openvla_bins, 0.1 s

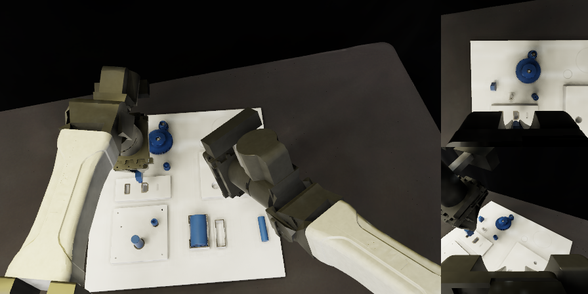R 5 39 702, -52 -34 78, 78 -56 28, 33. L -163 45 734, -2 15 99, 100 -7 3, 9. Camera 754, -1 -45 -89

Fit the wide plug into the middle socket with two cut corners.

128 128 128 128 128 128 115 128 128 128 129 127 128 0
